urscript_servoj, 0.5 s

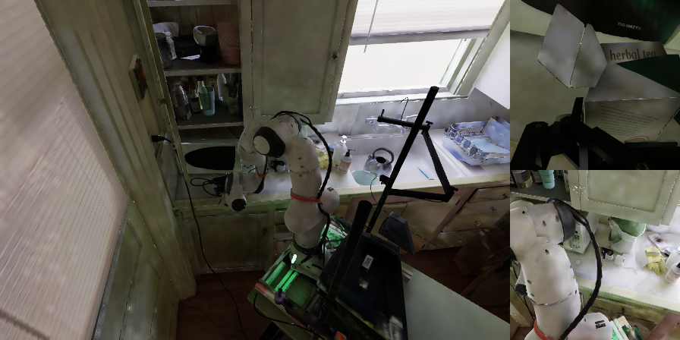R joints -10 22 14 -141 -138 129 -17, 564 -51 66, 76 -44 -48, -50 -86 0, 87. Camera -270 655 1197, 48 -55 -69, -76 -65 0
servoj([-0.1705, 0.3772, 0.2358, -2.4646, -2.4064, 2.2463, -0.3036])
rq_move(2)

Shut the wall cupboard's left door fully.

servoj([-0.0992, 0.2871, 0.2866, -2.5935, -2.2923, 2.1897, -0.2730])
rq_move(1)
